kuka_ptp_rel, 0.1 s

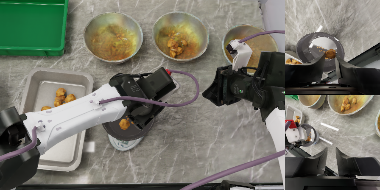R joints -8 71 55 -40 -33 -14, 293 -260 161, 54 48 -69, 38 -87 -31, 29. L joints -58 118 97 -51 -2 -10, 236 -65 82, 19 -25 -95, -74 -68 3, 33. Camera 3 -10 848, 37 -8 -93, -2 -100 8

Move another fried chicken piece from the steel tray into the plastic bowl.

R: GRIP(29.9)
L: PTP_REL {A1 0.03, A2 0.10, A3 0.02, A4 -0.11, A5 -0.01, A6 0.00}
L: GRIP(31.1)
